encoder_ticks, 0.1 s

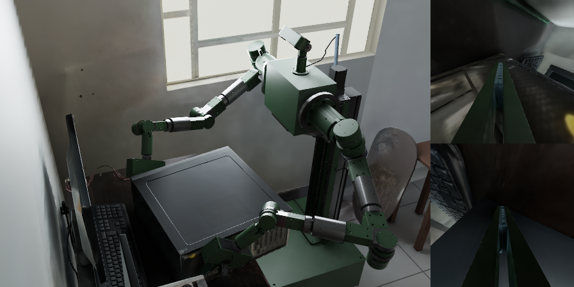R joints 157 -107 -94 -37 30 79 84, 671 70 33, 24 62 -75, -85 -24 -47, 0. L joints 26 23 -24 -104 -64 51 -134, 590 518 74, 66 -20 -73, 75 13 64, 0. Camera 871 1411 1201, -28 -78 -56, -94 34 0
3836,835,977,1622,2388,2948,3000,0,2343,2314,1779,864,1319,2632,524,0

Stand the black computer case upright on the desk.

3830,834,980,1607,2389,2959,3005,0,2343,2320,1778,860,1319,2632,522,0
